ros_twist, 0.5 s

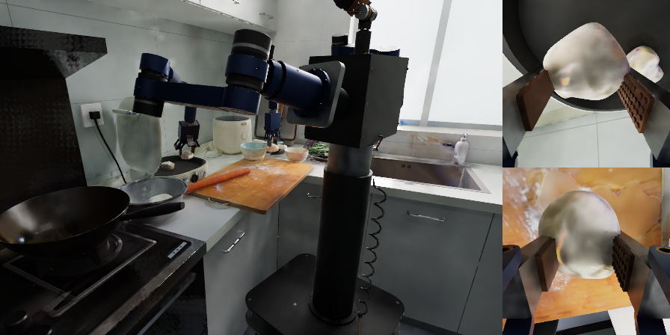R 467 -209 117, 0 0 -100, 1 -100 0, 35. L 661 188 123, 45 -13 -88, 28 96 0, 51. Camera -453 883 490, 66 -68 -32, -71 -70 0

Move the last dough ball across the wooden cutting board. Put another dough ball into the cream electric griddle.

right_twist: {linear: {x: -0.022, y: 0.044, z: -0.008}, angular: {x: 0.00, y: 0.01, z: -0.38}}
right_gripper: {position: 0.034}
left_twist: {linear: {x: 0.000, y: -0.003, z: 0.002}, angular: {x: 0.01, y: 0.00, z: 0.00}}
left_gripper: {position: 0.048}
